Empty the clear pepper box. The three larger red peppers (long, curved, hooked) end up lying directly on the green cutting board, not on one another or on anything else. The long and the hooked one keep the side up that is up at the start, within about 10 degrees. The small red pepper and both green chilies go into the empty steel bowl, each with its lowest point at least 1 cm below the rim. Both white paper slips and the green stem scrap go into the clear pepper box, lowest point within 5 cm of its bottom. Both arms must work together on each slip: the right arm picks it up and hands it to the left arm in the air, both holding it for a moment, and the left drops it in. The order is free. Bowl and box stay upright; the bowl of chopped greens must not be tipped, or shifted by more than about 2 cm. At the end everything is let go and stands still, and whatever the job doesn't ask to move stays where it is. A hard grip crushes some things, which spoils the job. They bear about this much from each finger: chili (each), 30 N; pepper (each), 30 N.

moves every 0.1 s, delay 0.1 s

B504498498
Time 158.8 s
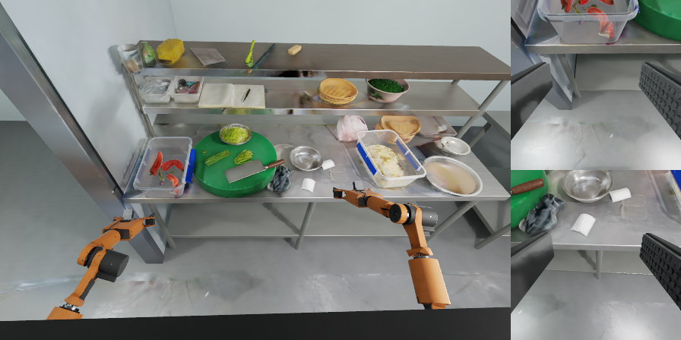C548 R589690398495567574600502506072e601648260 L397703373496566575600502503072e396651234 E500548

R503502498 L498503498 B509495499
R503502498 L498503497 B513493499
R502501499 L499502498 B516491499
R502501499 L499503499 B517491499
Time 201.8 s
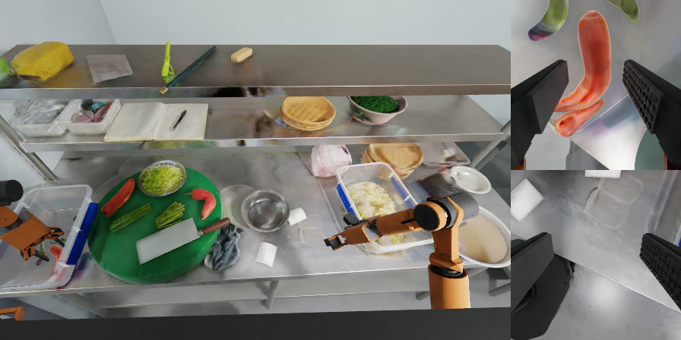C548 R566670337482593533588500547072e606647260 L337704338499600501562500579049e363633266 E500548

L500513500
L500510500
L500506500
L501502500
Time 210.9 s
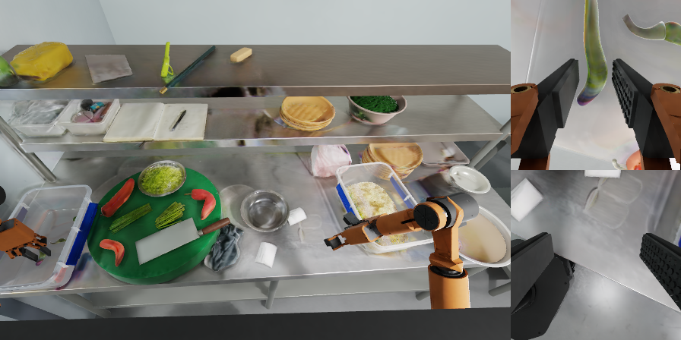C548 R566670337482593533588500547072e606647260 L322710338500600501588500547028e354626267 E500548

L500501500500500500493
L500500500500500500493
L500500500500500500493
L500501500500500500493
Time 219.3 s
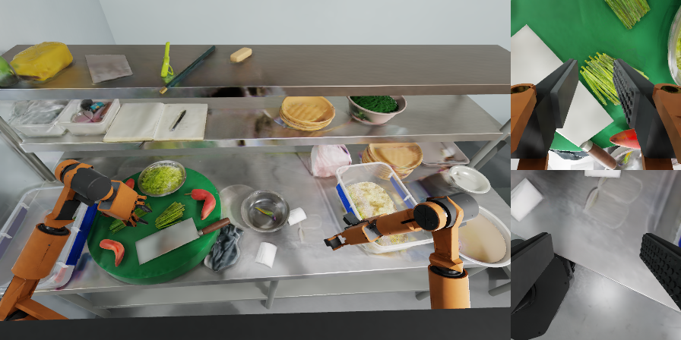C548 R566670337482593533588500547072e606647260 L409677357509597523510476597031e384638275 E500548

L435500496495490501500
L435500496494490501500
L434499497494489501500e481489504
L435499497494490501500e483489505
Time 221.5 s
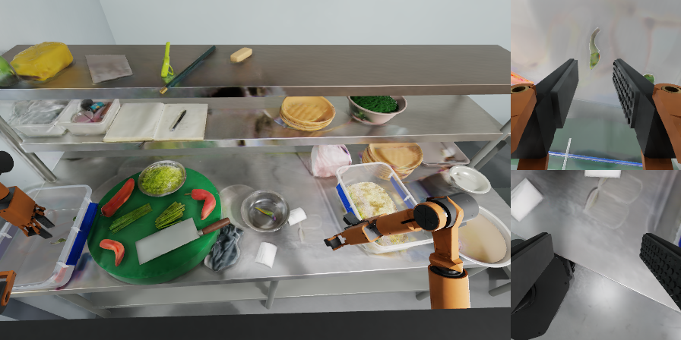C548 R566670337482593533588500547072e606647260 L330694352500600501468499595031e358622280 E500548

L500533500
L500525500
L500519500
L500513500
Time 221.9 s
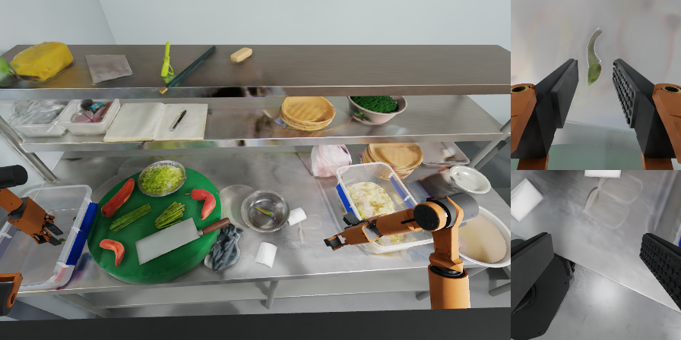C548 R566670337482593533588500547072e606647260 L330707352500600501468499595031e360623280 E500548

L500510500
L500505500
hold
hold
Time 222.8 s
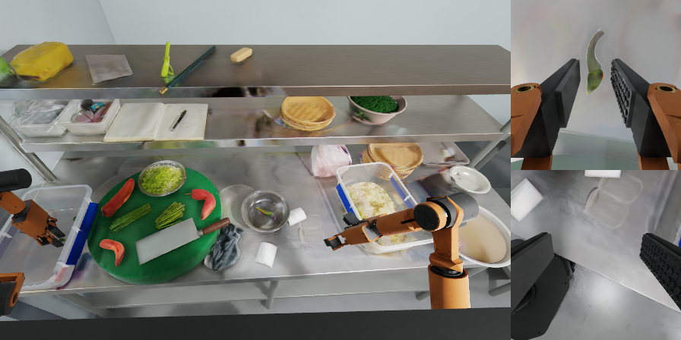C548 R566670337482593533588500547072e606647260 L330710352500600501468499595028e360623281 E500548

L500501500500500500493
L500500500500500500493
L500500500500500500493
L500501500500500500493
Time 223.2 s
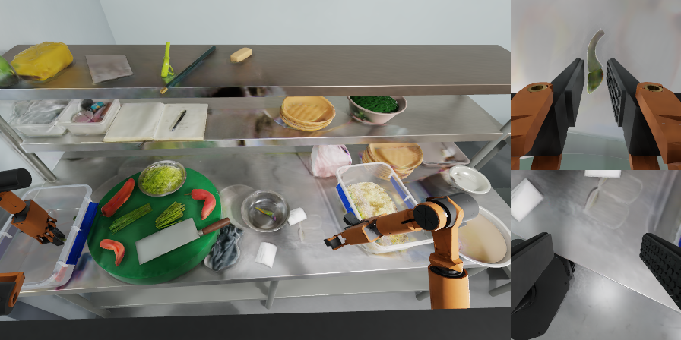C548 R566670337482593533588500547072e606647260 L330710352500600501468499595017e360623281 E500548

L500501500500500500493
hold
hold
hold
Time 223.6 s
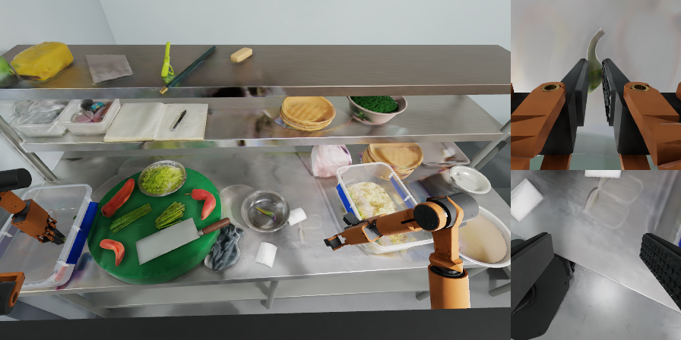C548 R566670337482593533588500547072e606647260 L330710353500600501468499595012e360623281 E500548

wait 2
L500489500
L500479500
L503464500
L505453501
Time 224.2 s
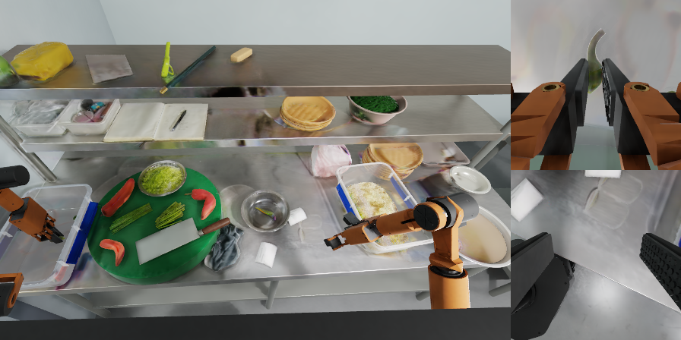C548 R566670337482593533588500547072e606647260 L331704352499600500469500595012e360623280 E500548

L515446502501502499500
L524443503502504499500
L538453505504506500500
L549463506505508500500
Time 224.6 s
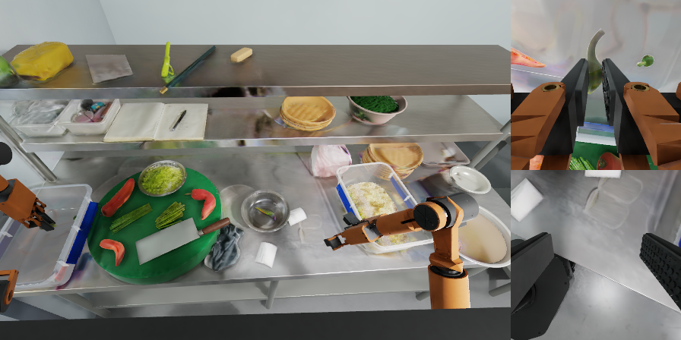C548 R566670337482593533588500547072e606647260 L338681353500600503472497596012e360622281 E500548

L559479505504509499500
L563489507505510499500e533518503
L565499506505510499500e537520500
L565503507505510499500
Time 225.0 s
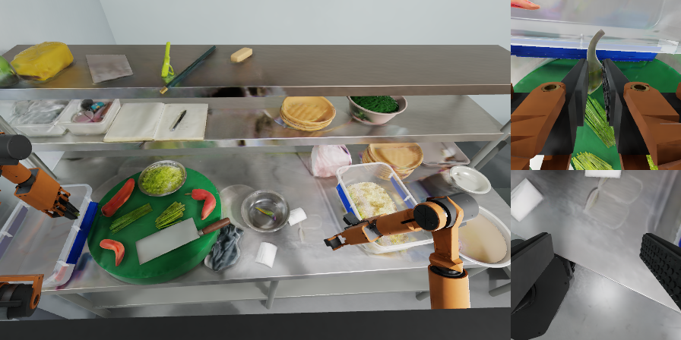C548 R566670337482593533588500547072e606647260 L363673357502599511485490598012e370628282 E500548

L565505506505510499500
L565505506506510498500
L565505507506510498500
L565505507505509499500e537512498
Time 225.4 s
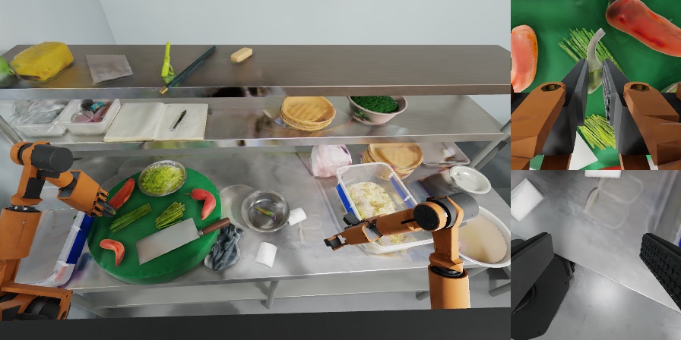C548 R566670337482593533588500547072e606647260 L390674360506598518500482598012e383635281 E500548

L566504507505509499500e539511498
L566504506506510499500
L565504506506510499500
L565505506505510499500
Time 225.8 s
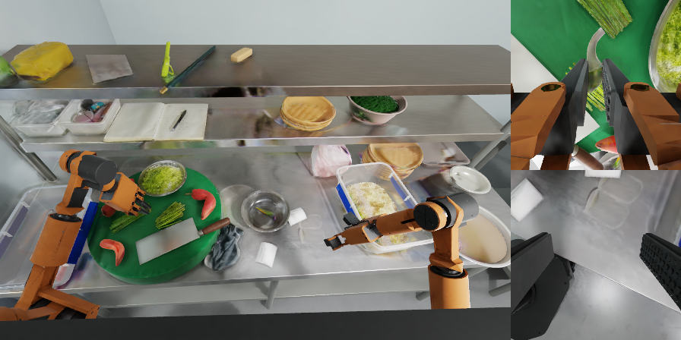C548 R566670337482593533588500547072e606647260 L418676364510596525513473596012e397639280 E500548

L565504507505510499500
L565504507505510499500e532503498
L565504507506510499500e530501499
L565504506506509499500
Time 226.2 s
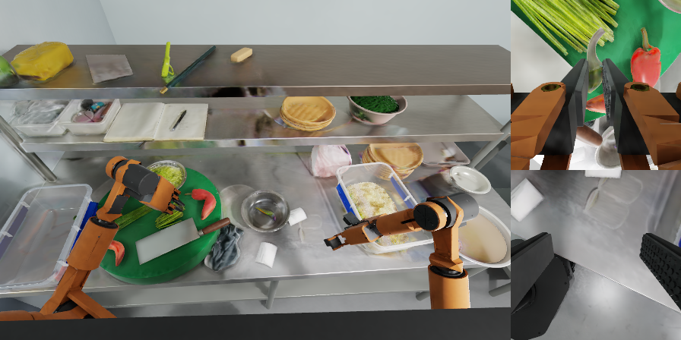C548 R566670337482593533588500547072e606647260 L445677367515594531526466590012e410640280 E500548

L564504506505509499500
L565504507505510499500
L565504507506510499500e514493511
L565503507506510499500e511491514
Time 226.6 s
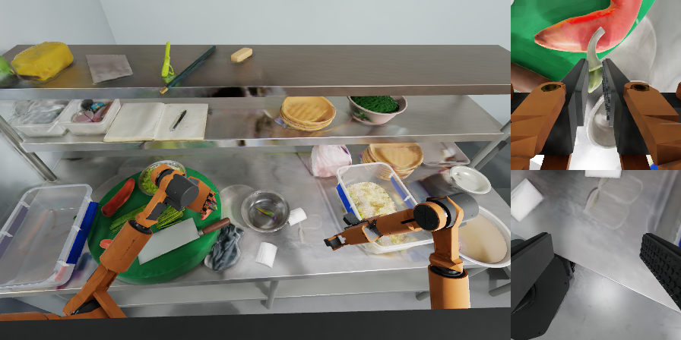C548 R566670337482593533588500547072e606647260 L473680370521591536538458583012e420639281 E500548

L563504507505510500500
L565503507506510499500
L563509508506509499500e518487515
L561516508505509499500e516484519
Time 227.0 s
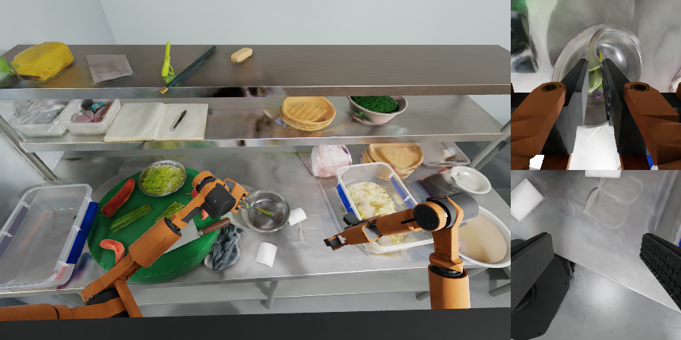C548 R566670337482593533588500547072e606647260 L503683374528587541550450571012e429634286 E500548

L547529509504507500500
L534539509503505500500
L519539507
L509534506e505493508
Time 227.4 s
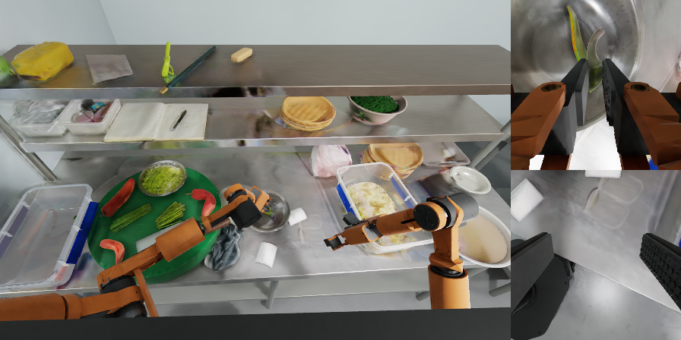C548 R566670337482593533588500547072e606647260 L518695378532585542555447565012e435630290 E500548

L504524505e500494509
L502516503
L501508501
L499502500
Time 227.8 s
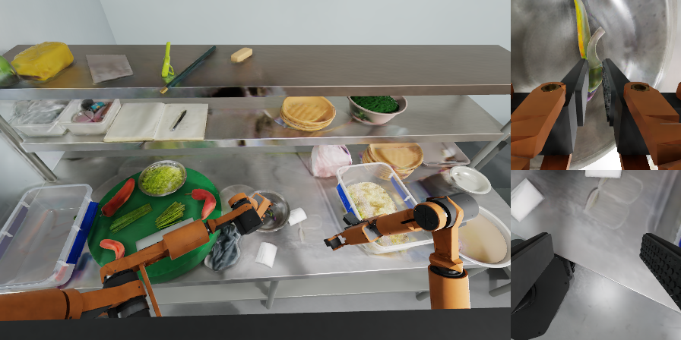C548 R566670337482593533588500547072e606647260 L519705379532585542555448565012e436628292 E500548

hold
hold
hold
hold
L500501500500500500518
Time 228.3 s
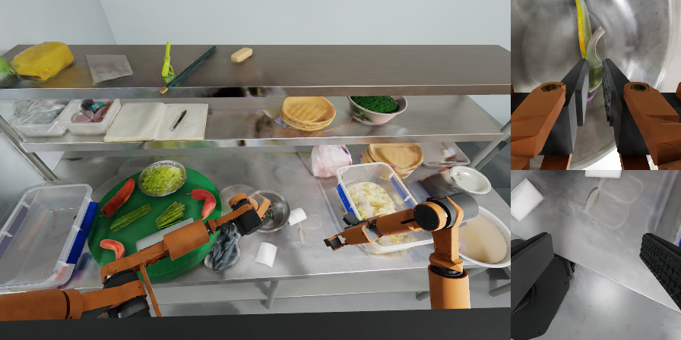C548 R566670337482593533588500547072e606647260 L520705379532585542555447565012e436628292 E500548

L500501501500500500518
L500501500500500500514
hold
hold
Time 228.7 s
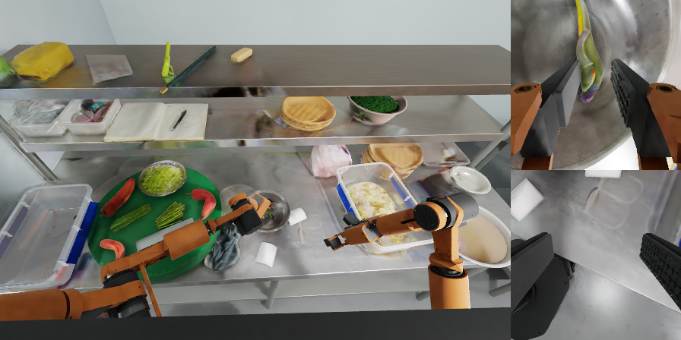C548 R566670337482593533588500547072e606647260 L520705379532585542555447565028e436628292 E500548

hold
hold
L497491496
L493482492
L488472486
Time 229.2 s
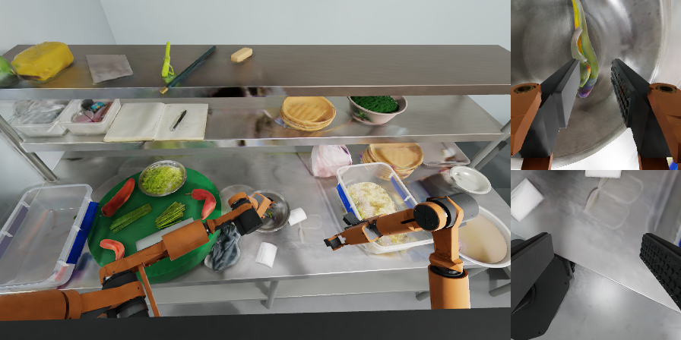C548 R566670337482593533588500547072e606647259 L519701379532585543555447564028e434629292 E500548

L483466481
L477458477
L473453474499501500500
L468455474499503500500
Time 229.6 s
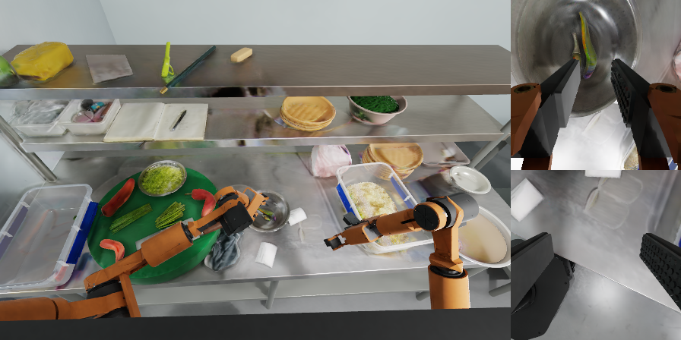C548 R566670337482593533588500547072e606647259 L511684371532585543555447564028e426633289 E500548

L464456476499503500500
L454465479498504501500e473507495
L448473482498506501500e468507494
L442488487497508501500
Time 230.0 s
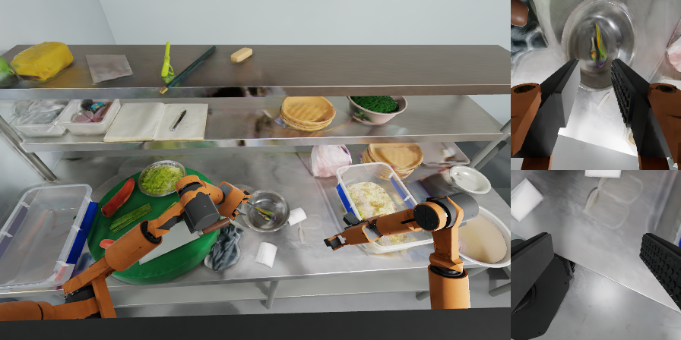C548 R566670337482593533588500547072e606647260 L495667360535586539560448561028e413636288 E500548

L438500492497509501500
L435505493497509501500
L436505493497510501500
Re505499502 L436505492497509501500e447494487
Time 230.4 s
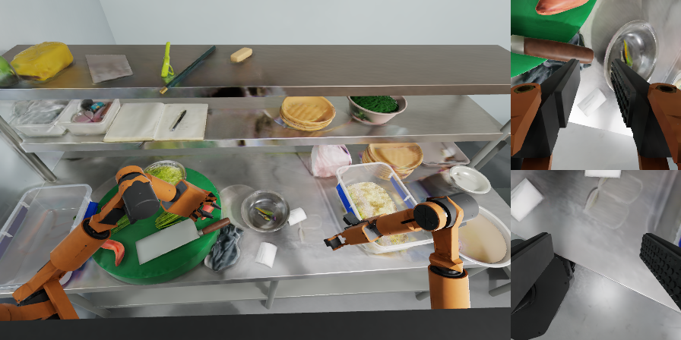C548 R566670337482593533588500547072e606647260 L469666356538588530569452554028e392635285 E500548

Re506499502 L436504491497509500500e449492485
L436505489497509501500
L436505490497509501500
L437505490497509501500
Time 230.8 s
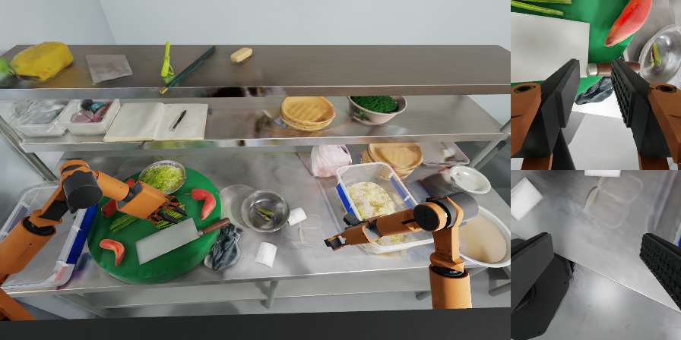C548 R566670337482593533588500548072e607647260 L443668351541589521577454545028e370631279 E500548

L436505489497509501500
L436505488497509501500
L436504488496509501500
L437504488496509501500
